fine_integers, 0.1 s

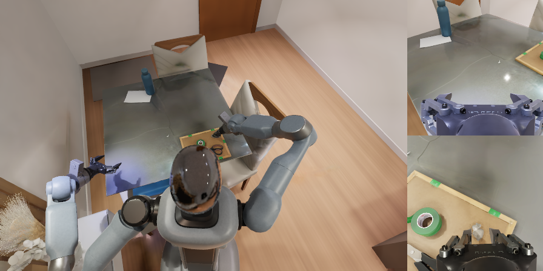R 579 -66 44, 32 38 -87, 76 -64 0, 31. L 298 459 202, 75 -28 -60, -36 -93 -2, 103. Camera -192 -31 1198, 55 3 -83, 4 -100 0
57946,-6578,4387,-25805,-11992,-6824,3122,29757,45946,20220,26412,-4968,13199,10320

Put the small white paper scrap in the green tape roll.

55622,-8058,7652,-25735,-12239,-6734,5594,29757,45946,20220,26412,-4968,13199,10320
